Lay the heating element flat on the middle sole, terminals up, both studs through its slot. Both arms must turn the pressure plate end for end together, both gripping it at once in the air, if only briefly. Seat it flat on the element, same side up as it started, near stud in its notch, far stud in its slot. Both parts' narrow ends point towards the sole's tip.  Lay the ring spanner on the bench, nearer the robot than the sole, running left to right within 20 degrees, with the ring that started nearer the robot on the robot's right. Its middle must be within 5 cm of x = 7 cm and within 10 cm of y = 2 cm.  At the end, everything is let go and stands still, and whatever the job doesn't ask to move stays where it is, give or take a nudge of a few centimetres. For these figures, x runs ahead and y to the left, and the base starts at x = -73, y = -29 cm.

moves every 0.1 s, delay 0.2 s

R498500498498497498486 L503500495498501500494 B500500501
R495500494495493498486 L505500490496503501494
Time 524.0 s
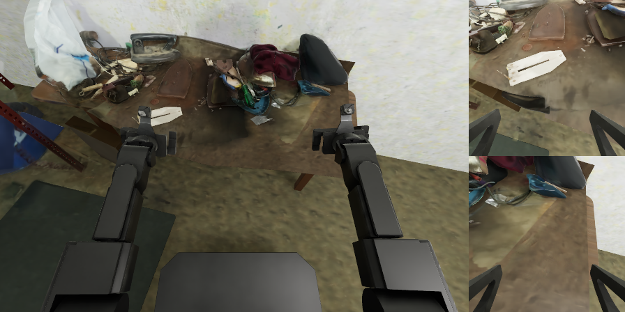C560 R578631350511555583599484497099e581605232 L440633348492556583599515500099e433606231

R494495492494488495493 L508497485496504502500
R495492491493486494500 L511500478494505502500
R493492489492485493500 L513502472492507502500
R492493489492485494500 L512499471491508502500
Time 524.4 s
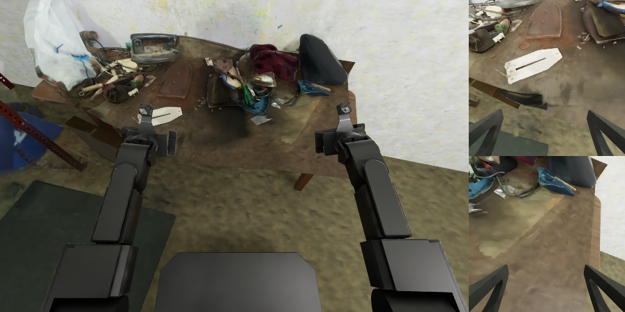C560 R576630348506560580598480507084e584604233 L441631346493558581599515498093e433606231

R491492489492485494500 L512497471491508502500
R492492489492485493500 L513496471492508503500
R491491491493484494500 L514497470492508503500
R491489493493485494500 L514498470491508502500
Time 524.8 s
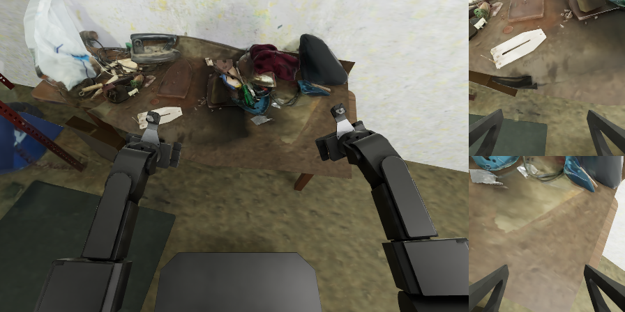C560 R573629342496573569590473534084e595599233 L448631335500570571598516485093e430605225

R492490493492485494500 L514498470491508502500
R490490492492484494500 L513497471491508502500
R493491492492485493500 L514498470491508502500
R492491492492485494500 L513498470492507503500
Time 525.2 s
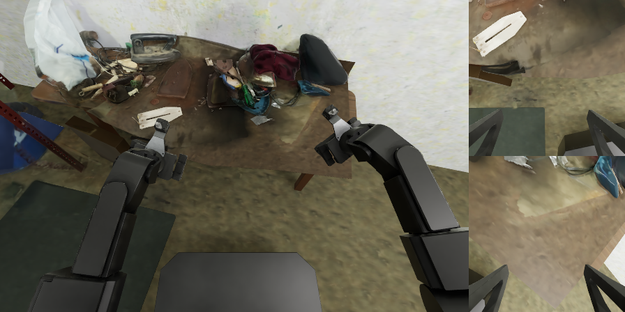C560 R570627337489582556577471557084e603595237 L454629324504579561595516473093e428605220

R491492491492485494500 L515499469491508502500
R492492491492485494500 L516499469490508502500
R492492491492484494500 L513498471491508502500
R493493492492485494500 L515498470492508501500
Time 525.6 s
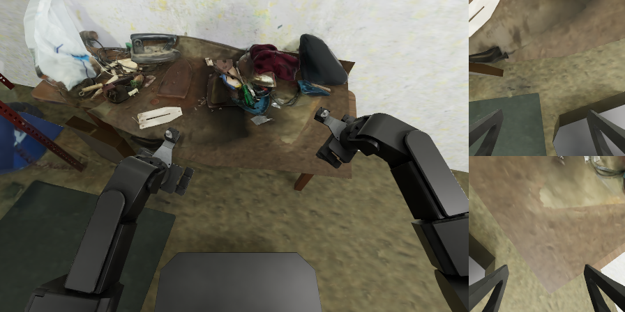C560 R567625332487590541560474576084e608590244 L460628313507587549591514462093e427604217

R493494492492485494500 L513499469491508503500
R494497490491485493500e516476525 L514499469490509502500
R495498490490486493500e518471528 L515498471491508501500e489496499
R500497490490485491500 L513499470491507502500e467488511
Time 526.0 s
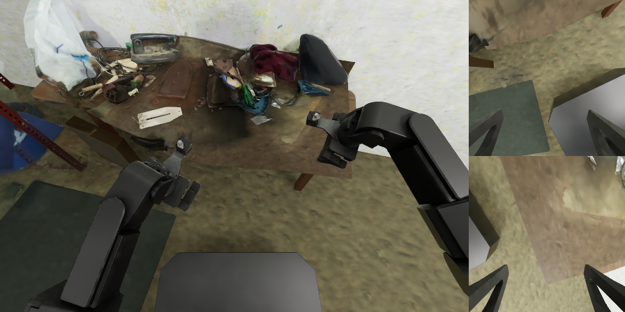C560 R563621327487595527538480590084e612584251 L466627302510593536587510451093e426604216

R499499495494492495500 L507501479494506502500
R496501495495493497500e507482517 L503500483496508504500
R495501492493491496500e509477521 L508496486495505501500
R501497496494491494500 L504497485496509505500e452469552
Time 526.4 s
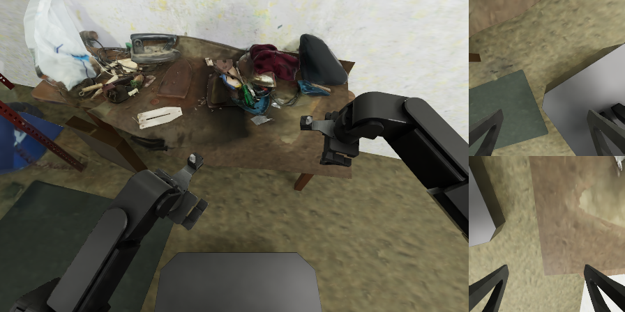C560 R561620324492598515520487597084e616576260 L471627291511596524583504444093e417600220

R501498499497496498500 L501499492498506503500
R500503496496497498500e506483512 L505499490498505501500
R500502495495496497500e507478516 L504499489497503501500
R504498499497495496500 L504499490497504501500e487485526
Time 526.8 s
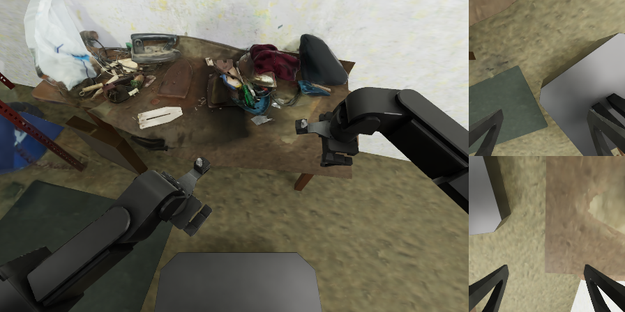C560 R559619322495600508510492599084e618569266 L473626287510598518579503439093e404592235

R501498500498497498500 L499498495498503502500
R500502495496497498500 L500500493498503502500
R499502495496496499500e503480514 L502500492498503501500
R498500499497497499500e504475518 L501500492497503501500e493489519
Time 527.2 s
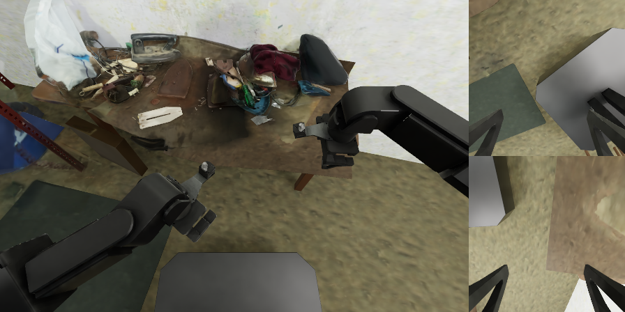C560 R559618321498600505505495600084e619564270 L475626284511598515577501437093e401588242

R506498501498498497500 L498499496e492488519
R502501499 L496500499
R501503498 L496501498
R501503498 L497501498
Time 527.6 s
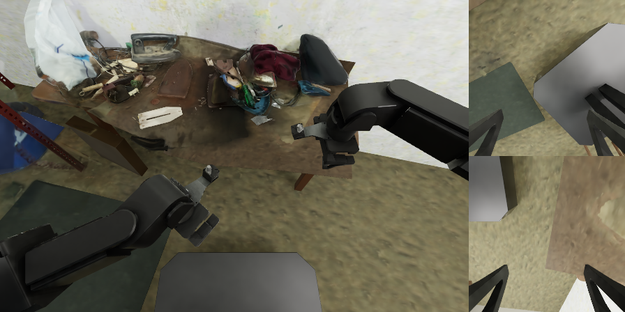C560 R559617320500600502499498600084e620557275 L477625282511599512576500435093e400585248

R501503498 L497501498
R501503498 L497501498
R501502499 L497501499
hold
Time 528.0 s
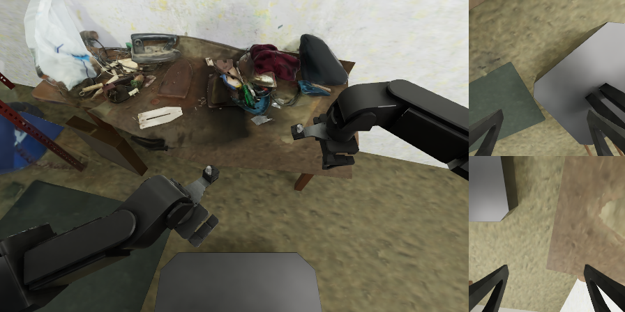C560 R559617320500600502499498600084e620557275 L477625281511599511575500434093e399585248

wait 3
B504502500
B509504500
B513506500
B517508500
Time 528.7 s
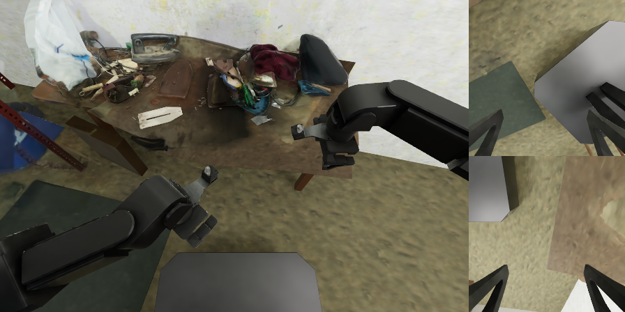C560 R559618320500600501500499600084e620557275 L476625281510599511575500434093e399584248

B518509500
B518509500
B518509500
B518509500
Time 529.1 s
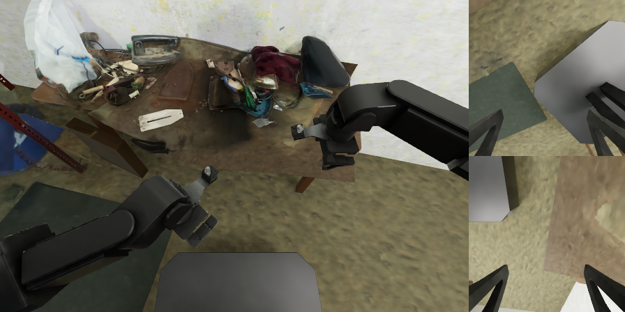C560 R561617316500600501501499600084e622557271 L478625279510599511575500433093e401584247

B518509500
B518509500
B518509500
B518509500
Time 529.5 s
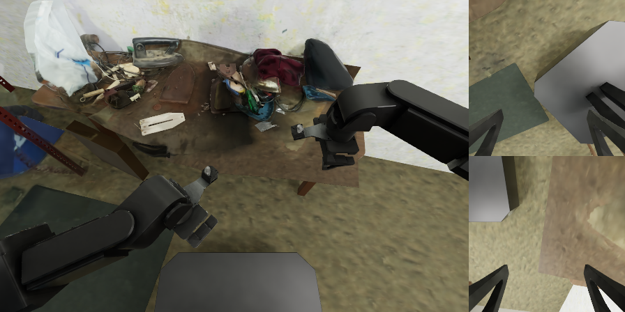C560 R561621321500600501500499600084e622560276 L478628282510599511575500434093e401587250

B518509500
B518509500
B519509500
B519509500
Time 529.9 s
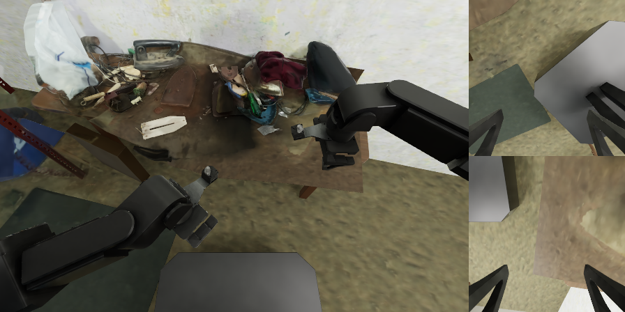C560 R559623324500600501499499600084e621562279 L477630285510599511576500434093e400589252

B519509500
B518510500
B518510500
B518510500
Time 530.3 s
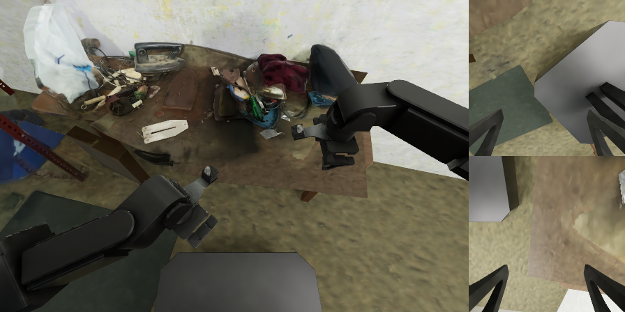C560 R558619320500600501501499600084e619558275 L476626282510599511575500433093e398585251

B518509500
B518509500
B518509500
B518509500
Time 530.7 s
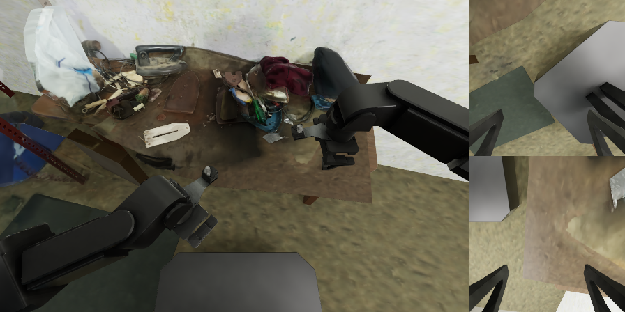C560 R560621317500600501500499600084e621560272 L478628279510599511575500434093e400587247

B518509500
B518509500
B518509500
B518509500
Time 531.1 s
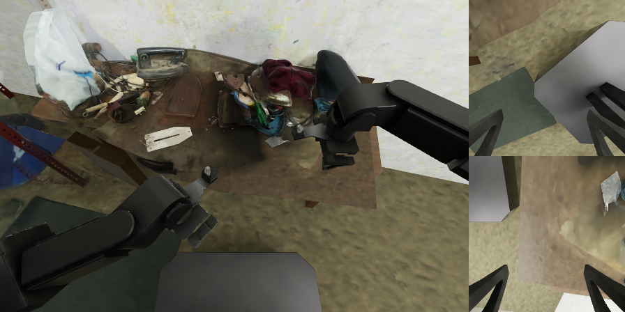C560 R558622322500600501499499600084e620562278 L476629283510599511575500434093e399589251

B519509500
B519509500
B519509500
B518509500
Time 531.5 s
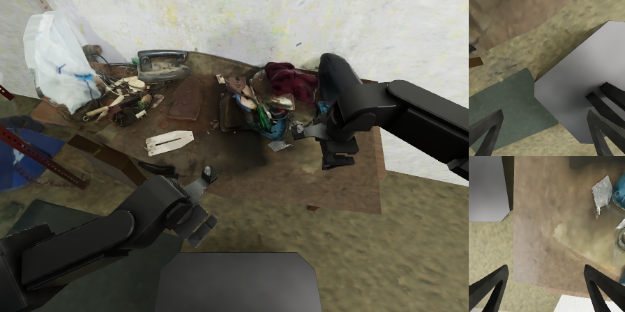C560 R561617315500600501500499600084e622557270 L479624277510599511575500434093e401584245

B518509500
B518509500
B518509500
B518509500
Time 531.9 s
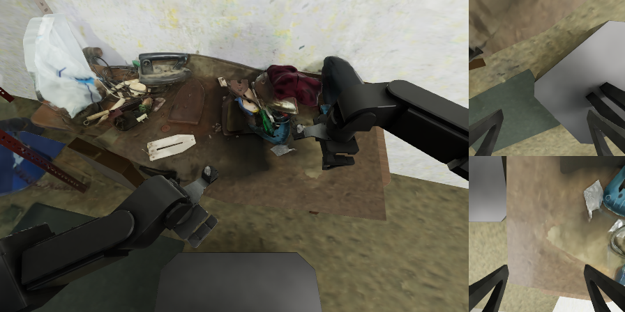C560 R555619316500600501499499600084e616558272 L473626277510599511576500435093e395585244

B518509500
B518510500
B518510500
B518510500
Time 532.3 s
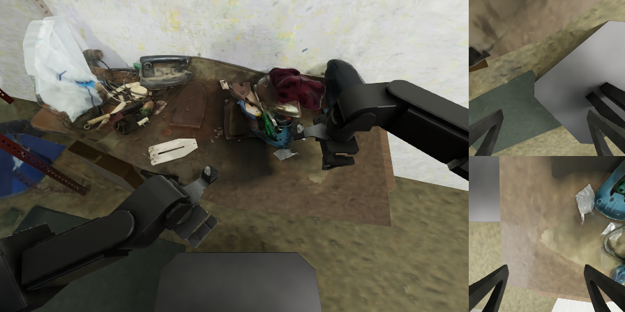C560 R559617320500600501499499600084e621557276 L477625281510599511576500435093e400584248

B518509500
B518509500
B518509500
B519509500
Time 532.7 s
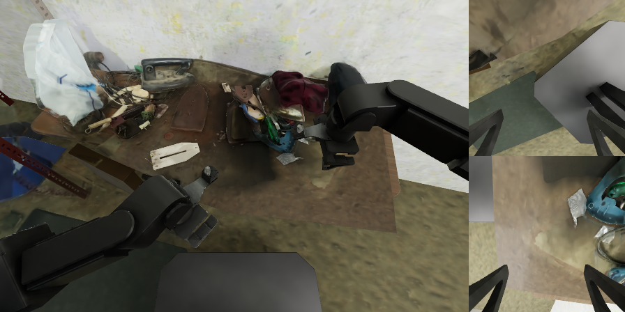C561 R558620320500600501499499600084e619560275 L475628281510599511575500434093e398587248

B519509500
B519509500
B518509500
B518509500
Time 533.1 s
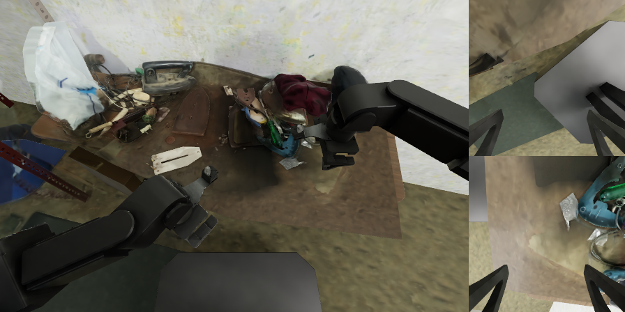C560 R559614321500600501499499600084e620553276 L477621282510599511576500434093e399581249

B518509500
B518509500
B518509500
B518509500
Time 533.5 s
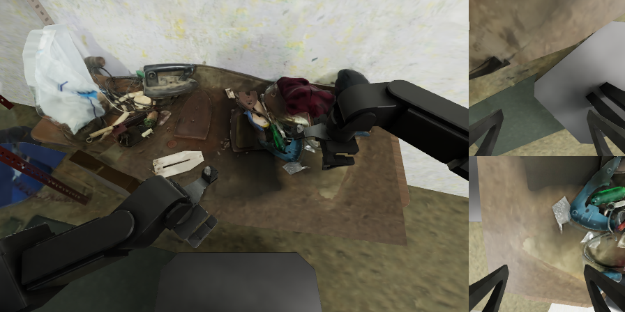C560 R559620320500600501499499600084e621559276 L477627281510599511576500435093e400586247

B518509500
B518509500
B518509500
B518509500
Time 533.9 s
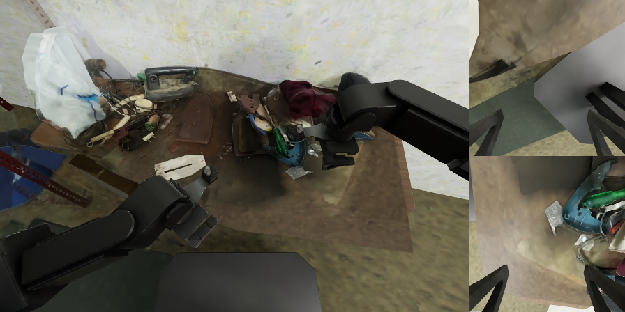C560 R559617321500600501499499600084e621556277 L477624283510599511576500434093e400583250

B518509500
B518509500
B519510500
B519510500
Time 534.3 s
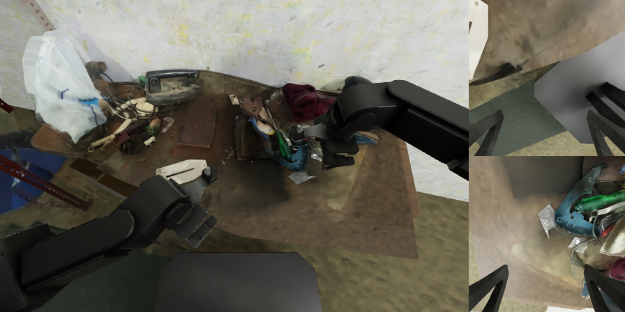C560 R562619322500600501500499600084e623559278 L480627284510599511575500434093e402586252

B519510500
B518509500
B518509500
B518509500
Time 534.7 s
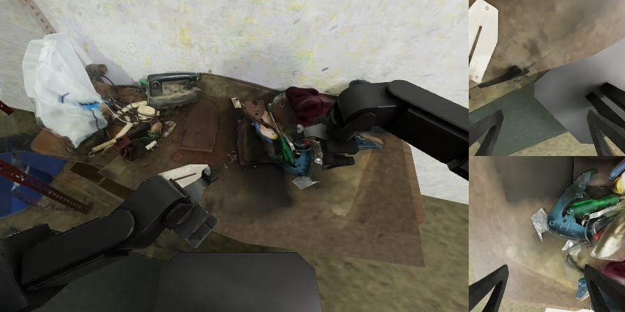C560 R558618320500600501500499600084e619557275 L475625282510599511575500434093e398584249

B518509500
B518509500
B518509500
B518509500
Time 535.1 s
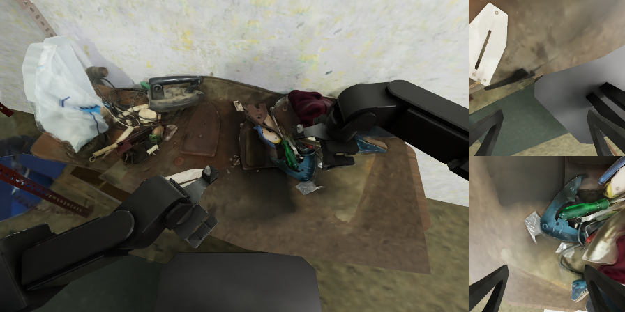C560 R558619318500600501500499600084e619558274 L476626280510599511575500434093e398586247

B518509500
B518509500
B518509500
B518509500
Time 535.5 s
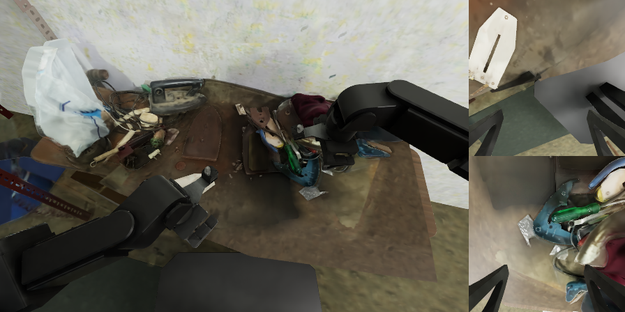C560 R558618321500600501500499600084e619558277 L476626283510599511575500434093e398585250

B518509500
B519509500
B519509500
B519509500
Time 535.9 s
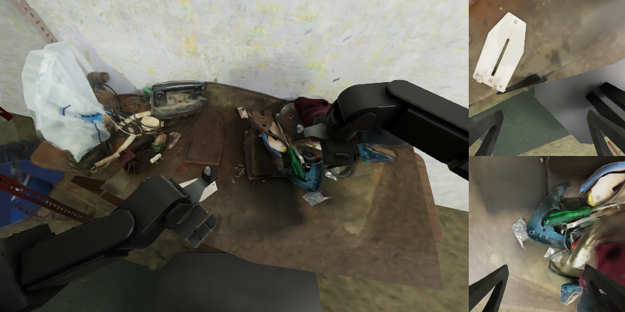C560 R561619324500600501500499600084e622559279 L478626285510599511575500434093e401586253

B518510500
B518510500
B518510500
B518509500
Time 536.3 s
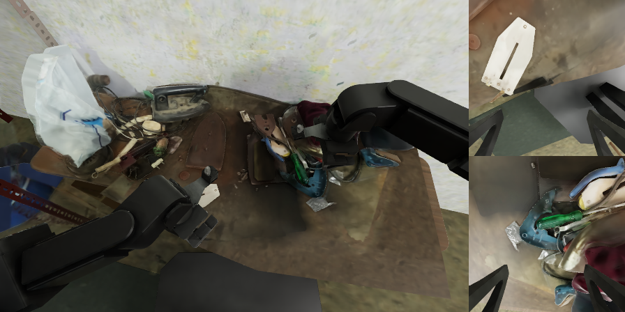C561 R558622322500600501501499600084e618562276 L475630284510599511574500433093e397589253

B518509500
B518509500
B518509500
B518509500
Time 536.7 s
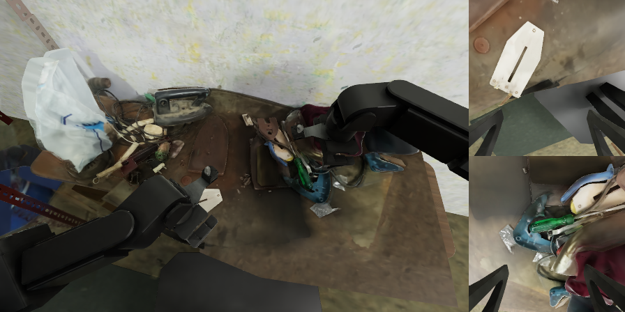C560 R556623320500600501500499600084e617562275 L473630282510599511575500434093e396589250

B518509500
B518509500
B518509500
B518509500
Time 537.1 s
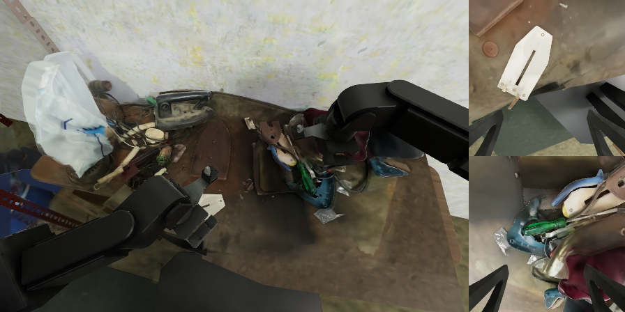C560 R558617321500600501499499600084e620557277 L476625282510599511576500435093e399584249

B518509500
B519509500
B519509500
B519509500
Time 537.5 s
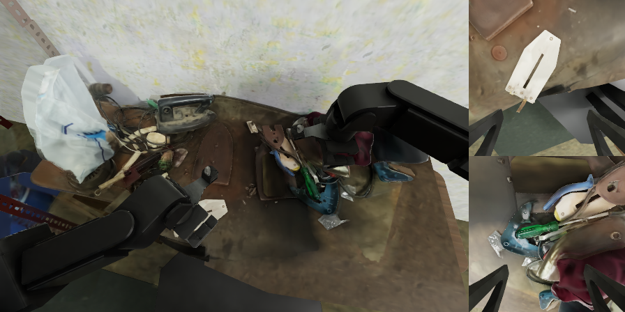C561 R556617323500600501498499600084e618556280 L474624284510599511576500435093e397583250

B518509500
B518509500
B518509500
B518509500
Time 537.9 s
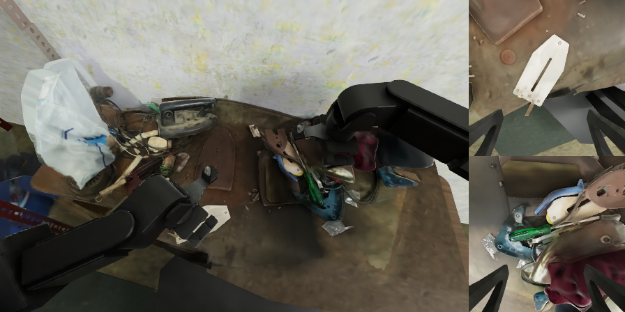C560 R559619322500600501501499600084e619558277 L476626284510599511575500433093e398585252

B514507500
B509505500
B505503500
hold
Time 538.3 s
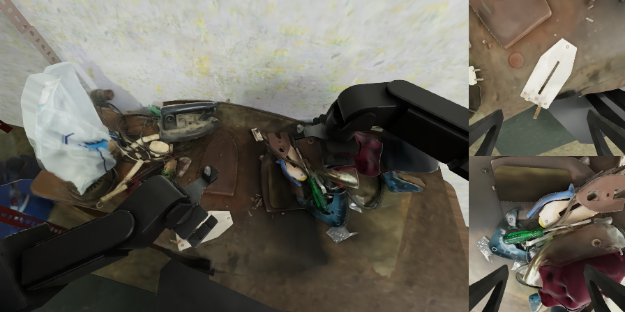C560 R561618320500600501500499600084e622558275 L479626282510599511575500434093e401585250

hold
hold
L500504500500502501500
L500508499499504501500
L500514499499506502500
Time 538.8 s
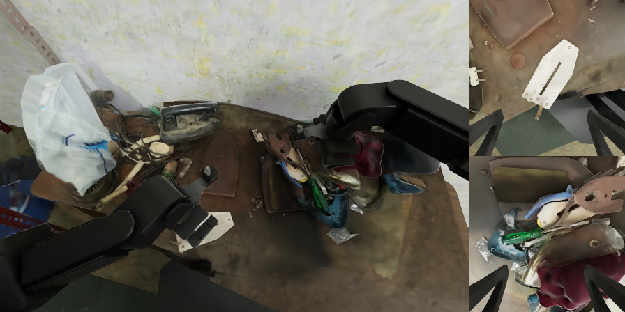C560 R562618320500600501500499600084e623558275 L479626282510599511575500434093e401585249

L498518501499507503500e497490519
L498520501499508503500e497488523
L495519503500509505500
L497521500498508504500
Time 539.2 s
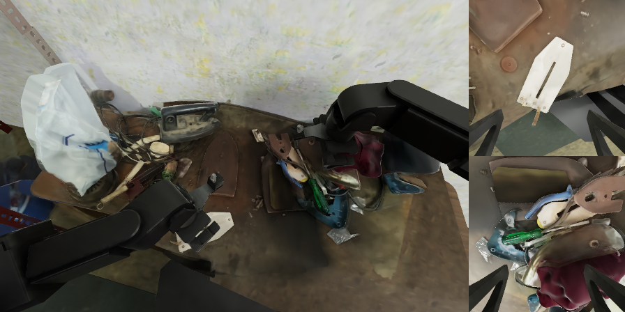C560 R562618320500600501500499600084e623558275 L480631280511599508568499427093e401583252

L499521498498508503500
L500520501499508503500e503495516
L501519501499508503500e504494519
L499519502499509503500
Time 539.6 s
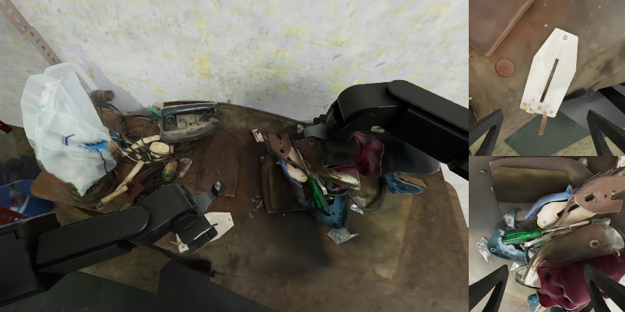C560 R562618320500600501500499600084e623558275 L479637280508599506560501420093e401581256

L500520501498508503500
L500520500498508503500
L502519502499508502500
L505512501499505501500
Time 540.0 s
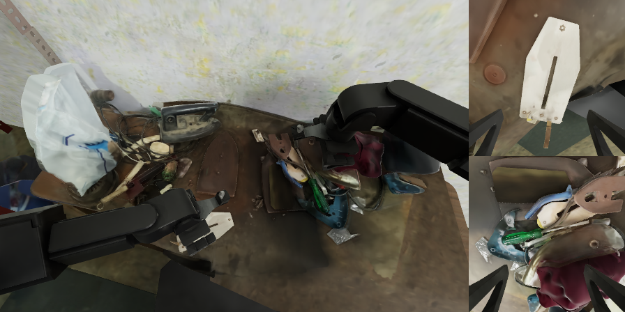C560 R562618320500600501500499600084e623558275 L479644280505600504550501414093e402579261

L507511501499505500500e509500514
L508511501500506500500e509499515
L505511503500506502500
L507507501500504500500
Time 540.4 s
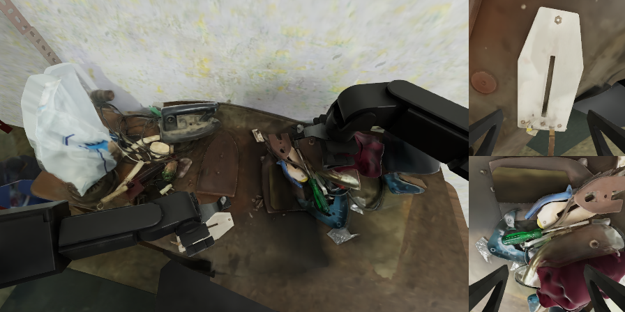C560 R562618320500600501500499600084e623558275 L478650279503600501543500410093e403579264

L507506501500503500500
L506506502500504500500
L507508502500505500500
L506508502500505501500
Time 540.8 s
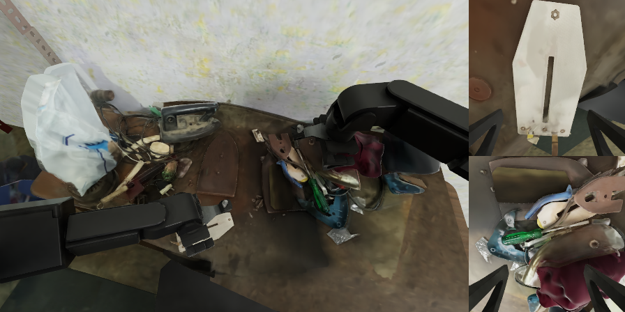C560 R562618320500600501500499600084e623558275 L478654279501600500538500408093e404579266

L506507502501504501500
L507504503
L507501502e505499508
L507500502e505499508
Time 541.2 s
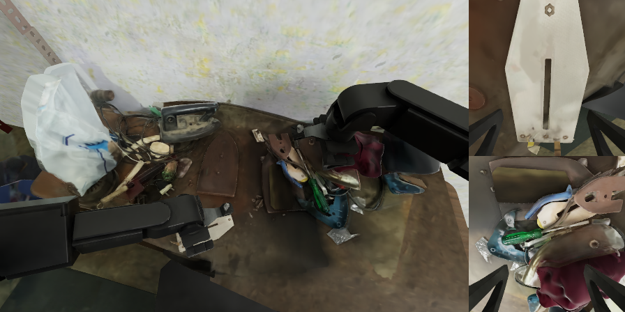C560 R562618320500600501500499600084e623558275 L478656279499600500534500406093e406579268

L507499502
L507500502
L507500501
L506500501
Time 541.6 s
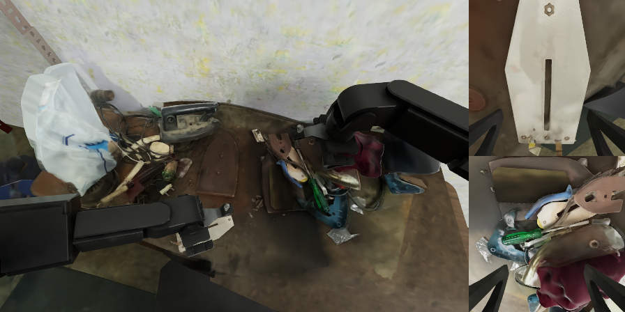C560 R562618320500600501500499600084e623558275 L478657279499600500533501406093e406578269

L503500501
hold
hold
hold
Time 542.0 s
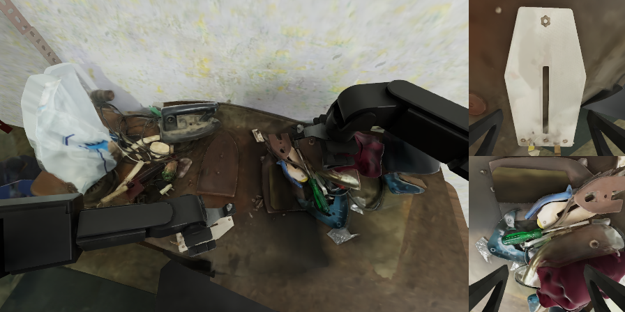C560 R562618320500600501500499600084e623558275 L479656280500600501532501405093e407579269

hold
L501502500499500499500
L502504500
L501505501
L501504501
L500504500
L499504499
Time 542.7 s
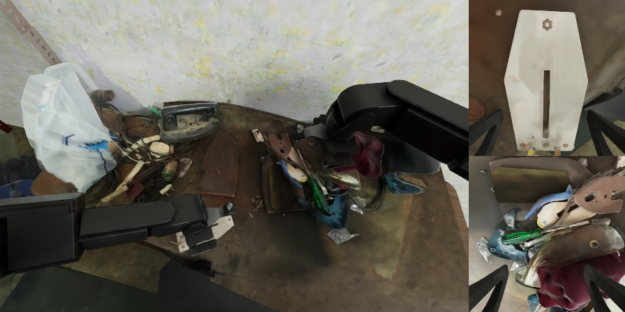C560 R562618320500600501500499600084e623558275 L480657280501600500533500406093e408579270

L500505499
L500507498
L500507498500501500495
L500507498499501500495
L500507497499500500495
